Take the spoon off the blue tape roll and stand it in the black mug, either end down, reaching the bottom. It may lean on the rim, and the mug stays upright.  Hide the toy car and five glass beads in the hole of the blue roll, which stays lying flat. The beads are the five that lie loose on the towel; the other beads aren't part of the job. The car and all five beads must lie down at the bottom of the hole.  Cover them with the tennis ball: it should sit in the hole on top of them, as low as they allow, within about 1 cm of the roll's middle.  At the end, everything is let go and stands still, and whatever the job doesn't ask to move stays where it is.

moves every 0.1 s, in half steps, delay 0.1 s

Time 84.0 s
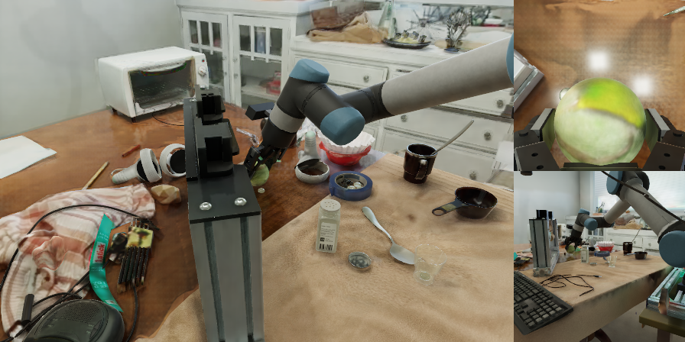C531 R496614443460591512563518576062

R623462419
R632472425
R647482453
R653482480
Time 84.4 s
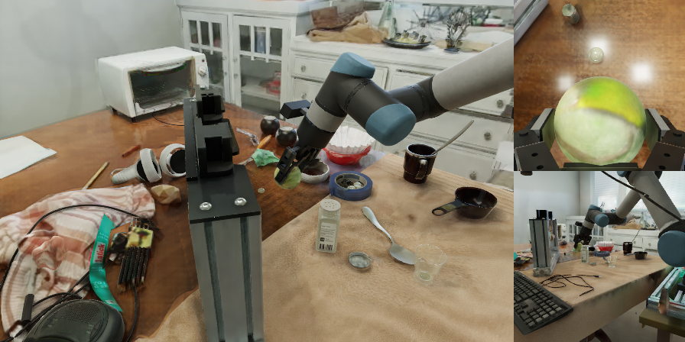C531 R518610430460591512563518576062

R651484525
R647488547
R625498559
R607508554
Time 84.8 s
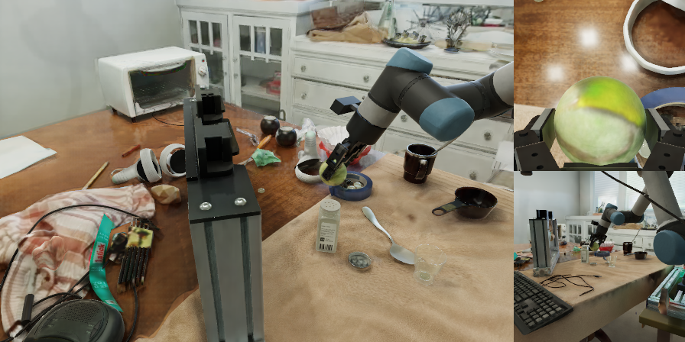C531 R545608434459591512563518576062

R562522534
R535530520
R507534503
R504530502
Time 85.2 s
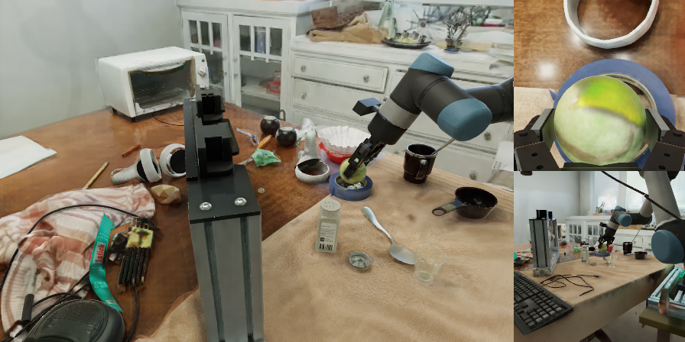C531 R556612440459590512563518576062

R500518500
R500508500
hold
hold
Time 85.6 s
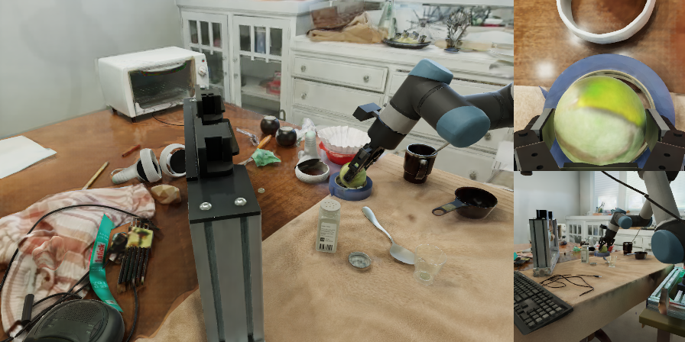C531 R556615440459590513562518576062

hold
R501502498500500500523
R501502498500500500523
R501500498500500500523
R500500500498500499516
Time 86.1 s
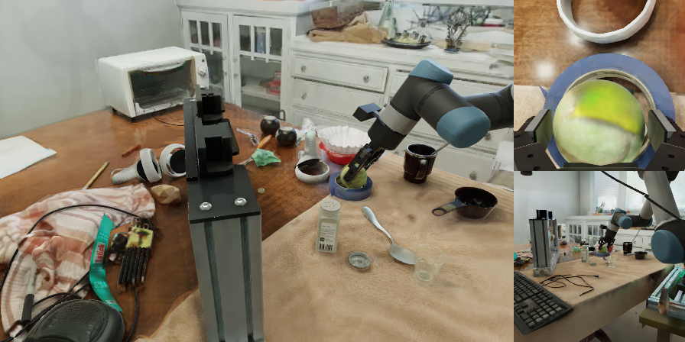C531 R556615440459590513562518576075

R508480497
R518460495
R535420489
R545394487
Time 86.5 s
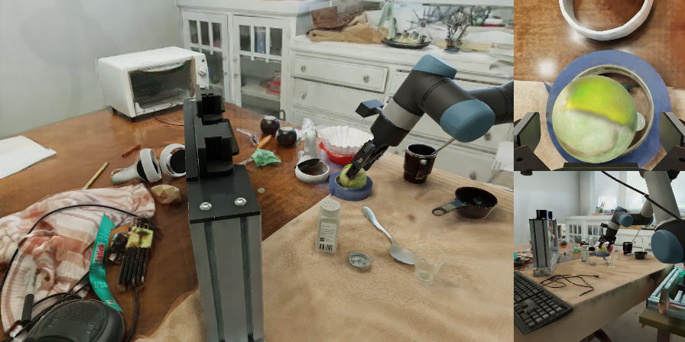C531 R558611439459591512563518576085

R548386486
R544396489
R532424492
R523442493
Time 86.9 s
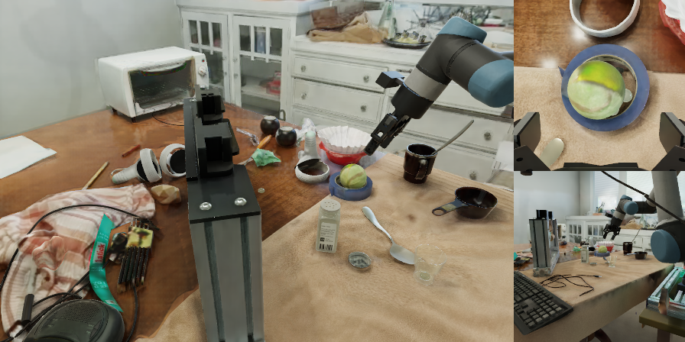C531 R566594437459591511563518576085

R510470498
R504482500
R499492502
R499492502
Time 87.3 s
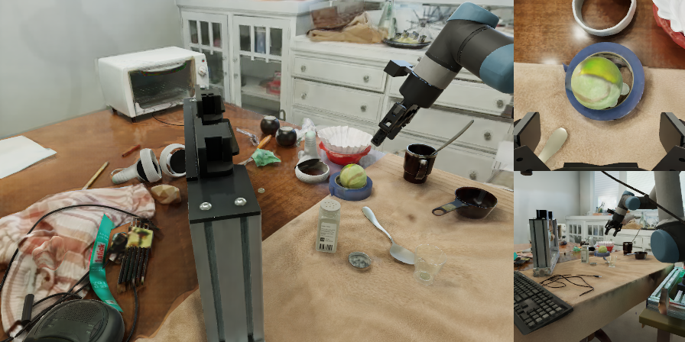C531 R569589436459591512563518576085

R499492502
R499494502
R499496502
hold
hold
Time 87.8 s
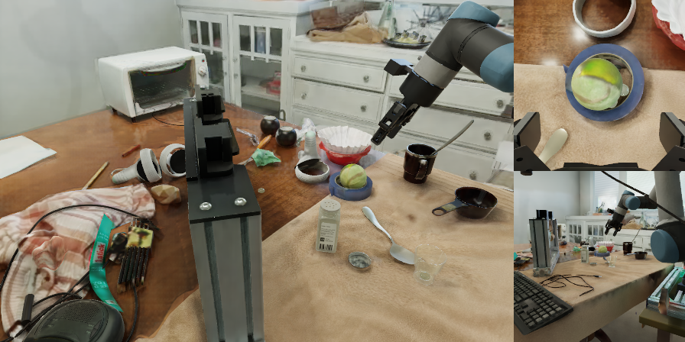C531 R568589436459591512562518576085

hold
hold
hold
hold
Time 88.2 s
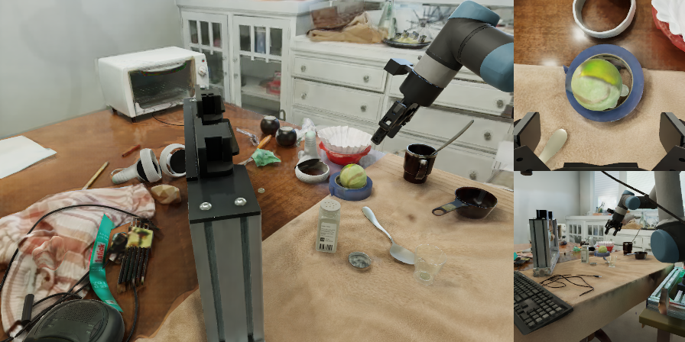C531 R568588436459591512562518576085

hold
hold
hold
hold
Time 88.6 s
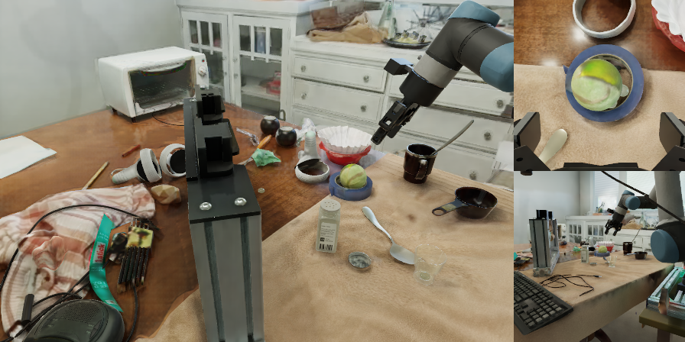C531 R568588436459591512562518576085

hold
hold
hold
hold
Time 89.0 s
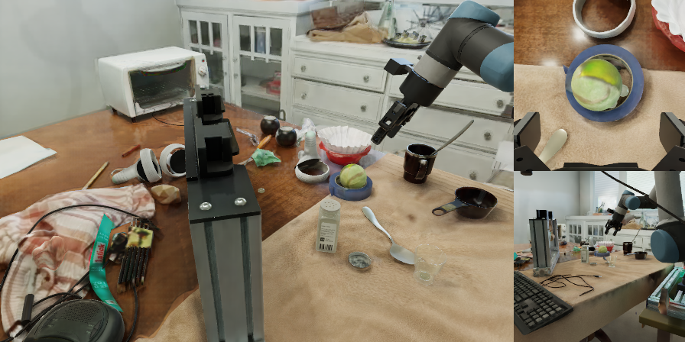C531 R568588436459591512562518576085

done
